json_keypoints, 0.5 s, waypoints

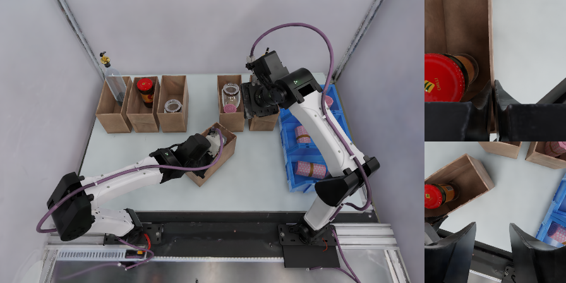R 314 -105 303, 50 25 -83, 28 -95 -12, 45. L 216 45 127, 48 -46 -75, -70 -72 0, 3. Camera -170 7 951, 51 2 -86, 1 -100 -2
{"right": {"points": [254.2, -134.5, 403.1, 305.1, -73.9, 307.2, 323.2, -135.7, 299.7]}, "left": {"points": [158.5, 99.8, 217.2, 207.7, 36.4, 127.2, 223.8, 53.1, 127.3]}}

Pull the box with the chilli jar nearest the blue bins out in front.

{"right": {"points": [267.6, -84.2, 401.2, 320.1, -21.7, 307.6, 340.0, -82.3, 300.3]}, "left": {"points": [217.0, 175.8, 229.0, 213.1, 93.0, 141.7, 233.0, 94.4, 141.8]}}
